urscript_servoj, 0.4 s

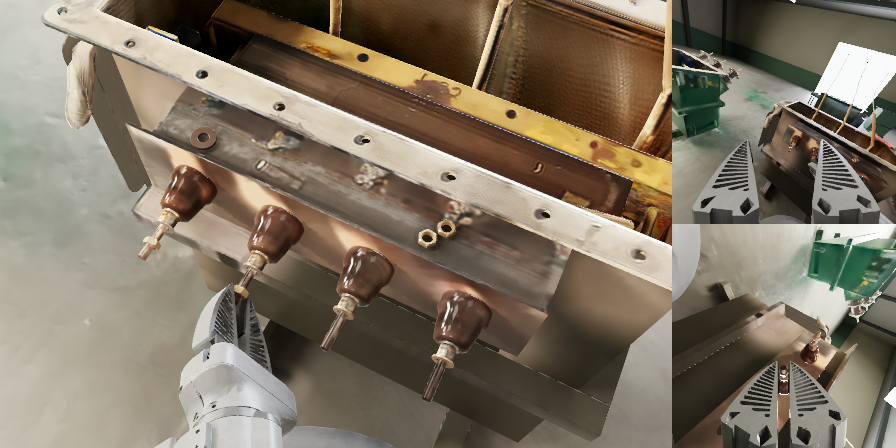R joints -61 -19 -71 -99 -108 -35 51, 500 90 765, 84 20 -50, 27 65 71, 17. L joints 141 -18 -9 -168 -17 32 -11, 353 263 976, 93 0 -37, 13 -94 32, 119. Camera 246 -39 1433, 47 5 -88, 10 -100 0
servoj([-1.0635, -0.3238, -1.2355, -1.7273, -1.8864, -0.6069, 0.8855]) # right
rq_move(219) # right
servoj([2.4631, -0.3141, -0.1533, -2.9287, -0.2902, 0.5581, -0.1933]) # left
rq_move(2) # left

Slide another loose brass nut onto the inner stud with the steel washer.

servoj([-1.0581, -0.3257, -1.2309, -1.7249, -1.8782, -0.6016, 0.8814]) # right
rq_move(226) # right
